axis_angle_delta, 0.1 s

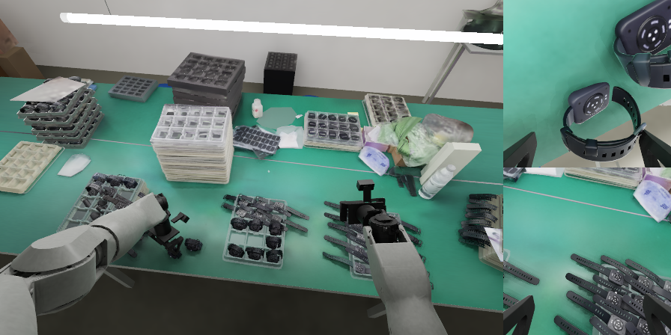R 589 -290 265, 77 -7 -63, 1 -99 11, 90. L 520 383 47, -33 -4 -94, -57 -79 23, 84. Base. Camera 158 59 994, 63 0 -78, 0 -100 0

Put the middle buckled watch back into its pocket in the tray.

right rotation: 0.00 0.99 -0.14 0.1; gripper: 8.9
left position: 0.2 -0.1 0.1; rotation: -0.45 -0.81 0.37 0.3; gripper: 8.6
